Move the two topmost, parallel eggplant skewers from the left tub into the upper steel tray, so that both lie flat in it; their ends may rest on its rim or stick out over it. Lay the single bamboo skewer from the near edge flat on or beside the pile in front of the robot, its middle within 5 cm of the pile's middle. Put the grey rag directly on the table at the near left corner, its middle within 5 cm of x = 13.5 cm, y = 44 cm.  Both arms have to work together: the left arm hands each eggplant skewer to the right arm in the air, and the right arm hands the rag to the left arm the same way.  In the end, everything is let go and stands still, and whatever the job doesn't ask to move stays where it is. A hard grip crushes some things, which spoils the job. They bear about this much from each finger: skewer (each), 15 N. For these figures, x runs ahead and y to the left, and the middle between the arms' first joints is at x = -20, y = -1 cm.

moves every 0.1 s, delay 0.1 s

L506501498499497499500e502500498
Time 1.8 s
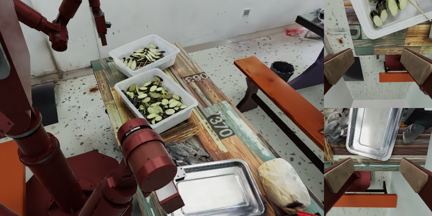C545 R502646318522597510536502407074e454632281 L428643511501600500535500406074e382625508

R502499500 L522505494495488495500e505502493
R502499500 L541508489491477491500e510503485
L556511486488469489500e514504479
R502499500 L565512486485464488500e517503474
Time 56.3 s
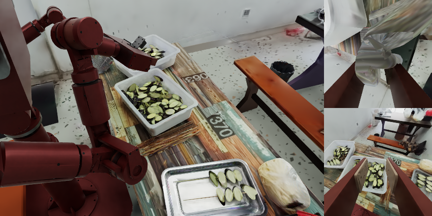C545 R491603407561558555567500426028e464620331 L416673525552585512423552463017e326635473

L503507500501499500514
L501502500500499500511
Le496499503
Le496499504
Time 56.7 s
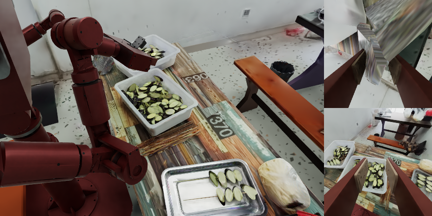C545 R491603407561558555567500426028e464620331 L417675525552584514423553464029e327635471

hold
hold
hold
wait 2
L492482497498501505500
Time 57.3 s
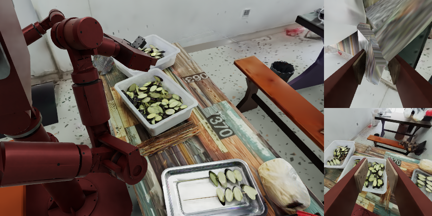C545 R491603407561558555567500426028e464620331 L417675525552584514423553464028e326635472

L484463495495501511500
L489455493495502512500
L496454490496502512500
L500453488496502513500
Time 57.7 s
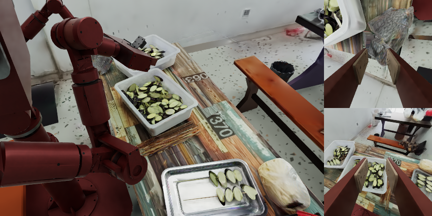C545 R491603407561558555567500426028e464620331 L412661522538592506416537462028e338636483

L504452486495501511500
L507471487496500504500e581489486
L504491496
hold
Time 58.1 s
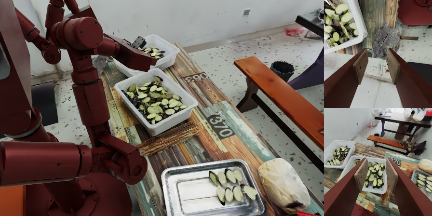C545 R491603407561558555567500426028e464620331 L412647518526596501411525462028e376635480

Le495501505
Le493501507
Le492501507
Le493501507
R499504500498498500500e500500499
R496514501493495500500e500501498
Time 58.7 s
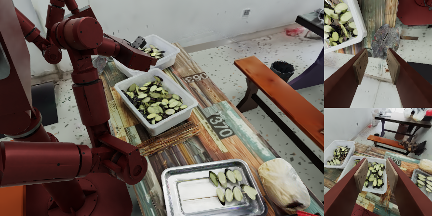C545 R491603407560558555567500426028e464620331 L412647518526596501411525462028e377635479

R493528502486491500500e500502497
R489540502481486500500e500503495
R485550500477482501500e500505492
R482558496474479502500e499505491
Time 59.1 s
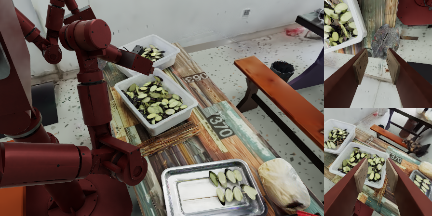C545 R487615408552569550579485440028e464621330 L412647518526596501411525462028e377635479

R479563490472476503500e499506490
R477564485472474505500e499506489
R475563480474473507500e499506489
R474560475476474508500e499506488
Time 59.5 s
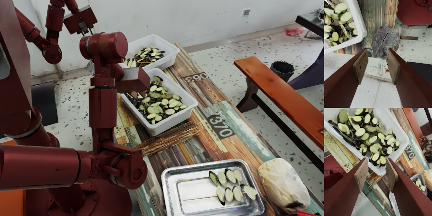C545 R478642404531589533595473483027e464623326 L412647518526596501411525462028e377635479

R474555472477475510500e499505490
R476547472480477511500e500504491
R479539473484480510500e500504491
R482531476488484509500e499504492
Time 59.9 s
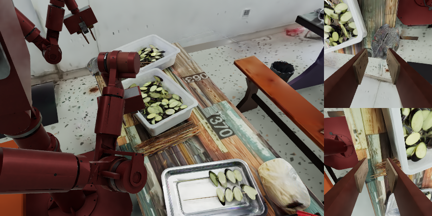C545 R467664393509599511596488526027e463625322 L412647518526596501411525462028e377635479

R487521481491488507500e499503494
R492512489495493504500e500501497
R497504496498498502500e500500498
hold
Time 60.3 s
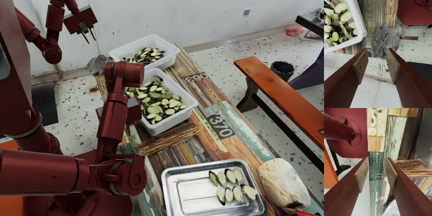C545 R462671386500600500591500541027e463626320 L412647518526596501411525462028e377635479

hold
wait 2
R500513501e494505496
R500538502e482512491
R499544500e480513489
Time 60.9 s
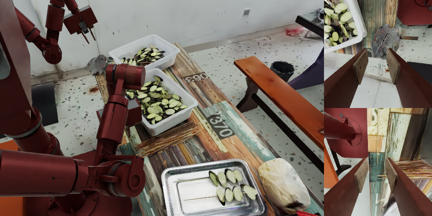C545 R462676386499600500591501541027e461627319 L412647518526596501411525462028e377635479

R498523498e489507493
R500505499
hold
hold
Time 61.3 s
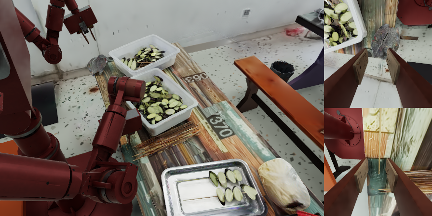C545 R461685386499600500591501541027e457630317 L412647518526596501411525462028e377635479

hold
R500501500
R500502500
hold
R500502500501501500500
R501502500
R501502500
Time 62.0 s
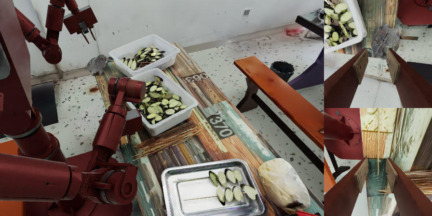C545 R462685386499600500591501540027e457630317 L412647518526596501411525462028e377635479

R500502500
R500502500
hold
R500502500
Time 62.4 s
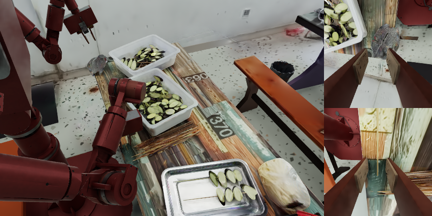C545 R462686386499600501592501540027e457630317 L412647518526596501411525462028e377635479

R500503500
R501502500
R501502500
R500502500
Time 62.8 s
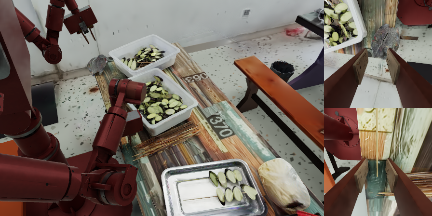C545 R462687386499600501592501540027e456630316 L412647518526596501411525462028e377635479

R500502500
R500502500
R500503500
R500500500
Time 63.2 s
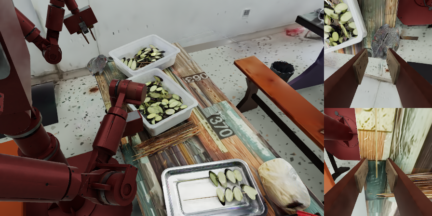C545 R462687386499600501592501540027e456630316 L412647518526596501411525462028e377635479

R500500500
R500500500
R500499500
R500498499
hold
R500500500500500500486
R499501500500500500486
R499500500500500500495
hold
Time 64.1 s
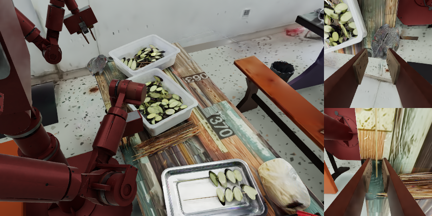C545 R462687386499600501592500540014e456630316 L412647518526596501411525462028e377635479

hold
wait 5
R500500500500500500491
R500500500500500500491
hold
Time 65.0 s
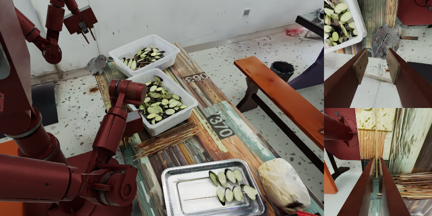C545 R462687386499600501592500540003e457630316 L412647518526596501411525462028e377635479

hold
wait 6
R501477500
R501454499
R503446496
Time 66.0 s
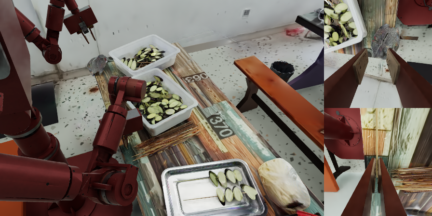C545 R463681385499600500592501540002e458629317 L412647518526596501411525462028e377635479

R504446492
R505446490
R505446490
R503469495
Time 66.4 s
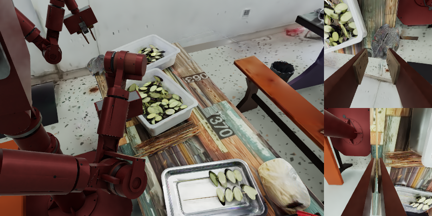C545 R464658382499600500592501540002e464625322 L412647518526596501411525462028e377635479

R501492499
hold
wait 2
R501499501500503501500e499500500
R504498503502511502500e497502500
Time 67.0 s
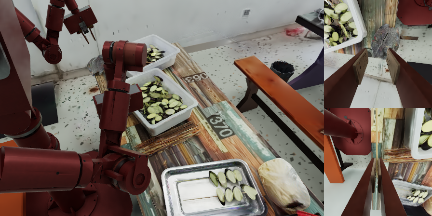C545 R465653381499600501592500539002e466623324 L412647518526596501411525462028e377635479

R508498504504521503500e494504498
R511498504505530505500e491506497
R515498503505537507500e489506498
R519499501504541509500e488506498
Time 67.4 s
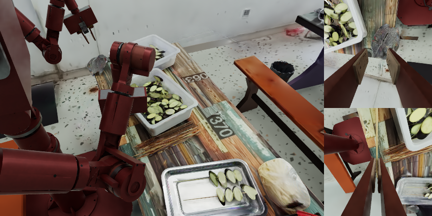C545 R468651383495600508600505504002e463624323 L412647518526596501411525462028e377635479

R521501497503544511500e488506497
R521504494502545511500e488507496
R521506491501543511500e488506496
R519508489500538511500e489505496
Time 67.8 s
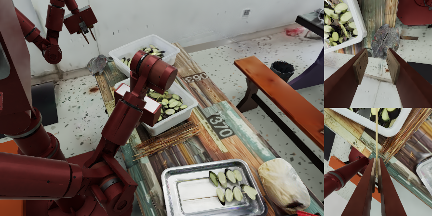C545 R477652381487598518579521443002e458627322 L412647518526596501411525462028e377635479

R515508488499532510500e491504496
R511507489499525508500e493503497
R507505493499515504500e496502498
R503502498500505501500e499501499
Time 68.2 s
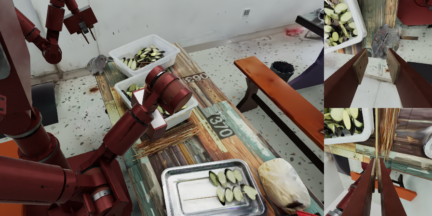C545 R483655377484596523545528415002e455628321 L412647518526596501411525462028e377635479

hold
hold
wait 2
R500508501e498501498
R501526504e492505494
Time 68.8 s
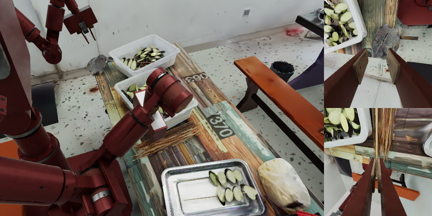C545 R483656377484596524542528414002e454629320 L412647518526596501411525462028e377635479

R501546505e485509489
R498557503e481511487
R496555500e482510487
R496538498e488506492
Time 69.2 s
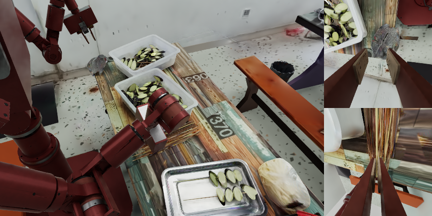C545 R483675379484596524542529414002e448632316 L412647518526596501411525462028e377635479

R498516499e495502497
R499503500
hold
hold
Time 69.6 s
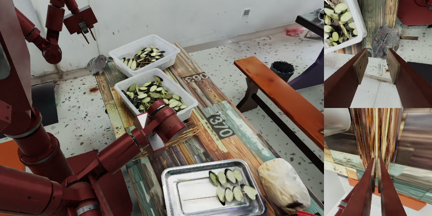C545 R482682378483596524542529414002e445634314 L412647518526596501411525462028e377635479

hold
R500500500499500501510
R500500500499500501510
hold
hold
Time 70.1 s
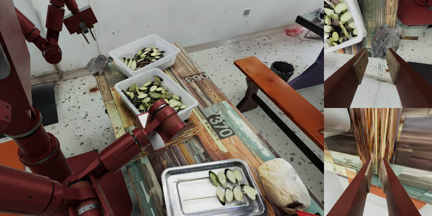C545 R483682378483596523542528414012e446633315 L412647518526596501411525462028e377635479

R502483496
R503467492
R504461492
R505461491
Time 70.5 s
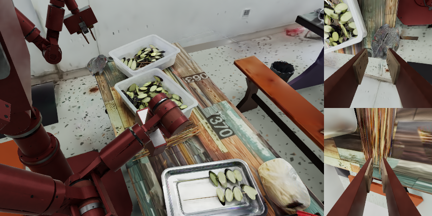C545 R483673376483596523542528414012e448632315 L412647518526596501411525462028e377635479

R505460491
R504461492
R503478496
R501494499
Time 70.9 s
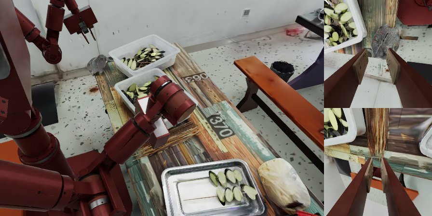C545 R485658373483596523542528414012e454630317 L412647518526596501411525462028e377635479

hold
hold
L496504498500500502500
L492509496500500504500
L491510496499500504500
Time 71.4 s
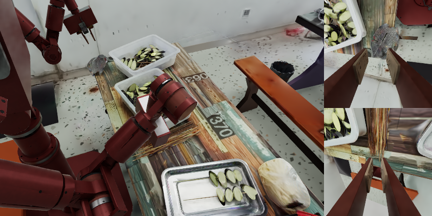C545 R485657373483596523542528414012e455629317 L411648517525597501411523462028e377635479

L491510496499500504500
L490510496500500504500
L490511495500500504500e482504498
L490511495500500504500e481504500
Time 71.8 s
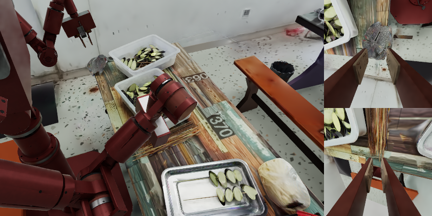C545 R485657373483596523542528414012e455629317 L407652515519598501410517461028e372636477

L491509497500501504500
L492509497500500504500
L492510496500500504500
L491511496500500504500
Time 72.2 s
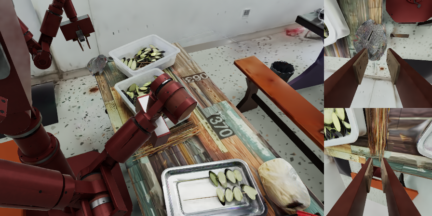C545 R485657373483596523542528414012e455629317 L404656514514599501408513462028e367638476

L491511496500500504500
L490510496499500504500
L490510496499500504500e484502500
L491511496500500504500e483502500
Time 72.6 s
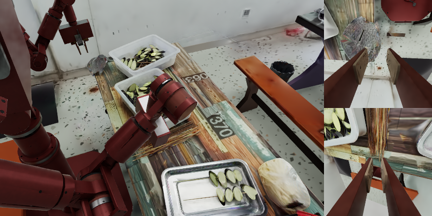C545 R485657373483596523542528414012e455629317 L400660512507600500408507462028e362638474

L492509496500501503500
L494510497500500502500
L495512498
L494514497500500502500
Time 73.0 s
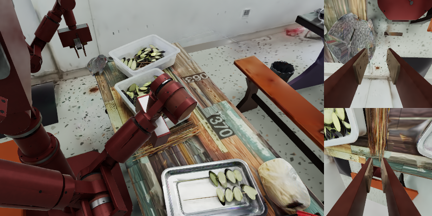C545 R485657373483596523542528414012e455629317 L397665511504600500408503462028e357639473

L494514497
L495513498e483500499
L495513498500500501500e483500501
L494513497500501502500
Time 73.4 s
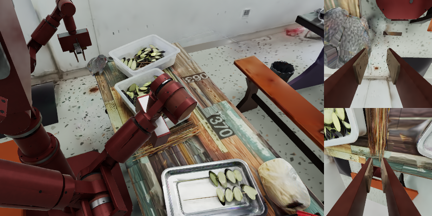C545 R485657373483596523542528414012e455629317 L395670510502600500408502462028e351639471

L495511497
L497512499
L498513499
L498514498
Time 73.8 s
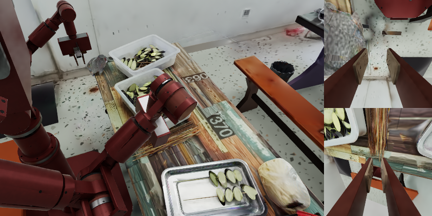C545 R485657373483596523542528414012e455629317 L393675509500600500407500463028e346639470

L498514499e487499501
L497514499e486499503
L497514499
L498514498
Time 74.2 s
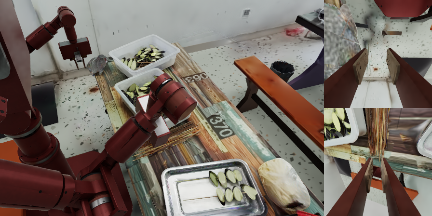C545 R485657373483596523542528414012e455629317 L392681509500600500407500463028e341638469

L498512499
L504507501
L509502503
L512500504e507501512
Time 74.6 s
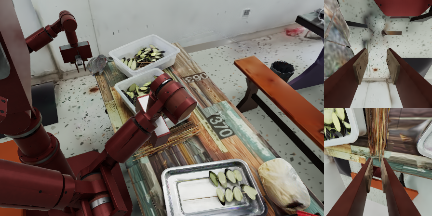C545 R485657373483596523542528414012e455629317 L393686509500600500407500463028e340638468

L513500504e507501513
L510498504
L509495503
L503474502
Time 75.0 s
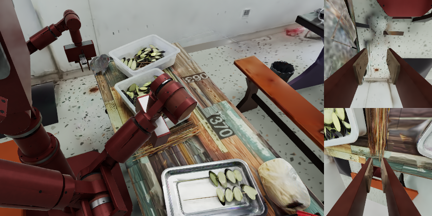C545 R485657373483596523542528414012e455629317 L398685511500600500407500463028e344638472

L498455500
L507450504500499498500
L516451509500499496500
L527454513500500492500
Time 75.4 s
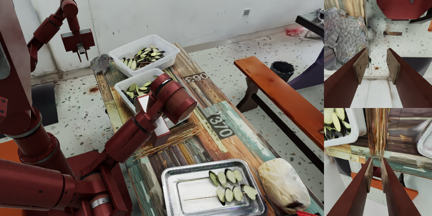C545 R485657373483596523542528414012e455629317 L399668511501600500407501462028e353638477

L534459515499500489500
L522477510500500493500
L507493503
hold
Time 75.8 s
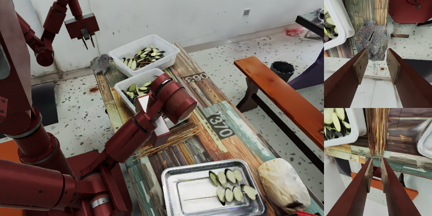C545 R485657373483596523542528414012e455629317 L409655516512599500408511462028e367637485

hold
hold
hold
hold
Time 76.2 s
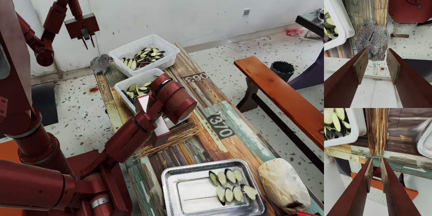C545 R485657373483596523542528414012e455629317 L409655516512599500408511462028e367637485

hold
hold
hold
hold
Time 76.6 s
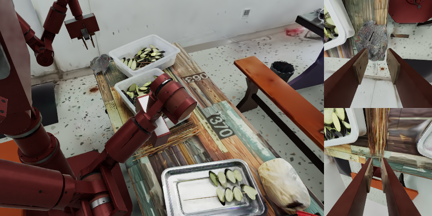C545 R485657373483596523542528414012e455629317 L409655516512599500408511462028e367637485

hold
hold
hold
hold
